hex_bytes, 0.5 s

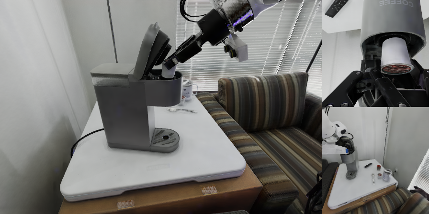R 25 118 453, -76 64 10, -13 0 -99, 50. Camera 432, -1 51 86, 100 1 0

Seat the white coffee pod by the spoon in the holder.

81E7F58607FF825804E4A
